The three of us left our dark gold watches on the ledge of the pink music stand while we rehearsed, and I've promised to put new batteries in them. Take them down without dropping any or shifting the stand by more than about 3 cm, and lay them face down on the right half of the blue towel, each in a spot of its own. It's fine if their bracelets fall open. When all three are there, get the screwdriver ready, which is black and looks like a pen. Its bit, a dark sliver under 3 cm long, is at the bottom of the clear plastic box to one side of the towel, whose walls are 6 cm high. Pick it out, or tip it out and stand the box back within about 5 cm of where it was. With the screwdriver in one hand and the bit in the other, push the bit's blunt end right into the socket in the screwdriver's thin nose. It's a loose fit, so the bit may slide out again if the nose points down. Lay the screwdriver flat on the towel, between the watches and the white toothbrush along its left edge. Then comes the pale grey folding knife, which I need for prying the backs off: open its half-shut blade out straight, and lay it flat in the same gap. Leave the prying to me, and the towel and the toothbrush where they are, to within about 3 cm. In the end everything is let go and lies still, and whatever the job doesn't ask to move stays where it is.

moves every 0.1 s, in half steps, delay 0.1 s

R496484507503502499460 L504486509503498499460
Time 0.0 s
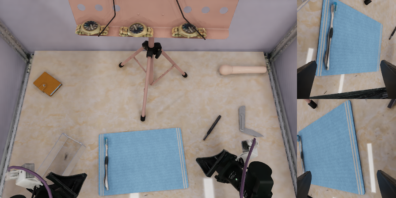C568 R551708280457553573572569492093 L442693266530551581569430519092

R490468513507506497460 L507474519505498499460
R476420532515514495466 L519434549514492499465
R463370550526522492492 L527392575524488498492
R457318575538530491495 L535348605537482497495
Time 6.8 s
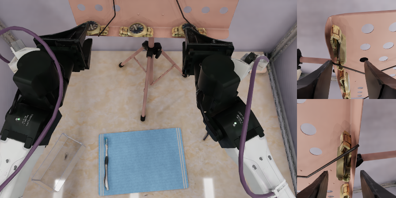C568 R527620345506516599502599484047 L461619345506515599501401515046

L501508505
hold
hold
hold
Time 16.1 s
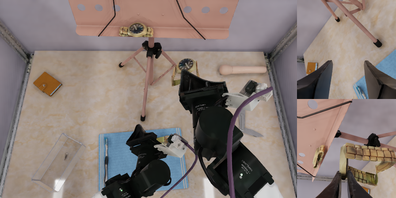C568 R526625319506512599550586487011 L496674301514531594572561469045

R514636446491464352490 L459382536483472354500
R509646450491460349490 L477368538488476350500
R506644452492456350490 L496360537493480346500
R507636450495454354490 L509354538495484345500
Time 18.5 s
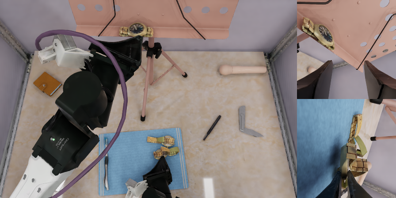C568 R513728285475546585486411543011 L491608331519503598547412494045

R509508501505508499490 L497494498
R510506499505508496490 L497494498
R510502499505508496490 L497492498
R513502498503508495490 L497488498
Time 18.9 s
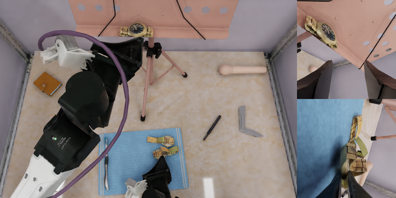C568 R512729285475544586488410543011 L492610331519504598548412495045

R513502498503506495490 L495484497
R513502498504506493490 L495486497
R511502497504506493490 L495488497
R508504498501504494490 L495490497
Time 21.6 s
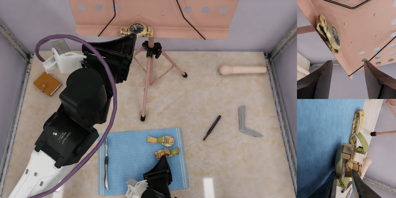C568 R514729285479544587486410542024 L489613334515509599519402506045

R506474471 L516548540482502473500
R513462463 L520550545484504483500
R524432461 L523550551486504492500
R533414461495502492500 L526552551486504496500
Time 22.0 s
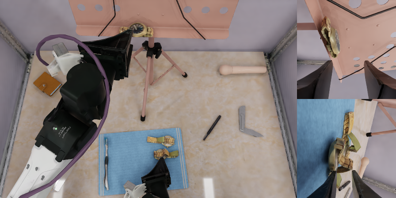C568 R512723282476540588490409539024 L488614337515510598504401510045

R560428485478500470512 L523548547487504499500
R581452509464498450512 L521544543488504500500
R608496546441490424508 L517546534488504500500
R632532568421482406500 L516548528488504500500
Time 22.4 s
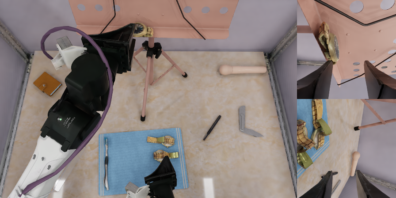C568 R516705282478543587491410542036 L489614342515511598503401510045

R646558572398470406500 L516550524488504500500
R642566563381460419500 L517548522488502500500
R631570554371452447500 L516548524488502500500
R622574541363450471500 L516548524488502500500
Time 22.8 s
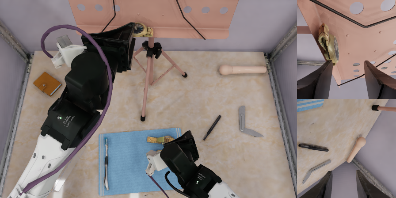C568 R539702303499574567466437570036 L489614342516511598502401511045

R614576527365450500500 L515546521490502501500
R603570515369454524500 L511534513492502502500
R566580484391462530500 L502514504
R532590454411468531500
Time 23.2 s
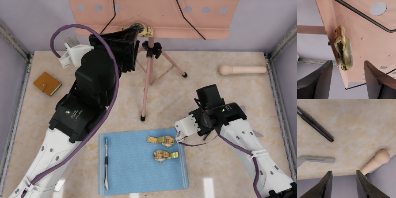C568 R562706323499597524457477587036 L491620345516516597503401516045

R494586421433472525500 L497494498
R469568423450478521500 L497494498
R472542441466486517500 L499494497
R479532450473490514500 L499494497
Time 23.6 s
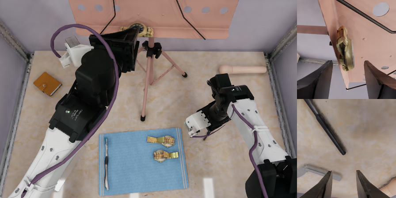C568 R566715322491600503450493587036 L491621345517516597503401516045

R483530450472492511500 L499494497
R485530451473494510500 L499496497
R486530450473494510500 L499496497
R485530451473494510500 L499494497
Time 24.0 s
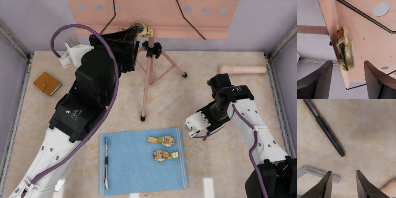C568 R565715321489599502449493586036 L491621345517516597503401516045

R488530453474496508500 L499494497
R492526460478496505500 L499496497
R495516469485498505500 L499496497
R500506481492500502500 L499496497
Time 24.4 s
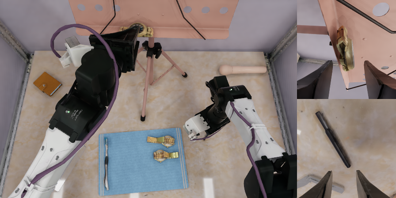C568 R563718317486599493447499585036 L491621345517516597503401516045

R501500491 L498496499
R503496499 L498496499
R502496504 L498496499
R502496504 L499496497
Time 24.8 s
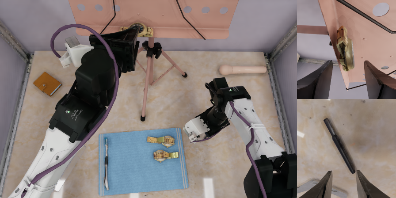C568 R563719315485598489447501585036 L491621345517516597503401516045

R502496504 L499496497
R502496504 L499496497
R502496504 L498496499
R502496504 L498496499
R502496504 L498496499
R502496504 L499496497
R502496504 L499496497
R502496504 L499496497
R502496504 L498496499
R502496504 L498496499
R502496504 L498496499
R502496504 L499496497501500498482
R502496504 L500496500501500498482
R502496504 L500494500501500498487
R501496503 L500494500
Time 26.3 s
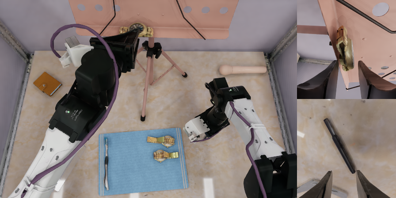C568 R563719315485598489447501585036 L491621345517516597503401516028

R501496503 L500494500
R501496503 L500494500
R501496503 L500494500
R501498503 L500494500
R499498502 L500496500
R499498502
R499498502 L501504503
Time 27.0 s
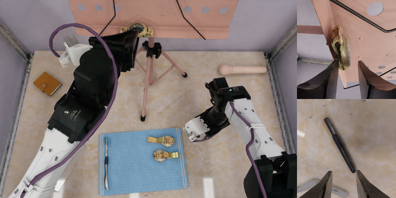C568 R563719315486598489447501585036 L491619345517515597503401515028

R501498503 L501504503
L501504503
L501506503
L501510503
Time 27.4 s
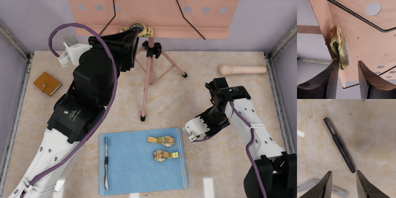C568 R563719315486598490447501585036 L491619345517515597502401515028

L501508503
L501508503
L501508503
L501508503
L501508503
L501508503
L501508503
L501508503
L501508503
L502506501
L501508503
L501506503
L502506501
hold
L502502501500500500472
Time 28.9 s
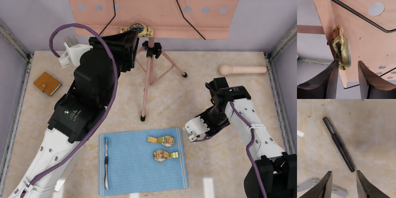C568 R563719315485598490447501585036 L491620345517516597503401516028

L500498500500500500472
L500498500500500500484
L500498500500500500490
L500498500500500500490
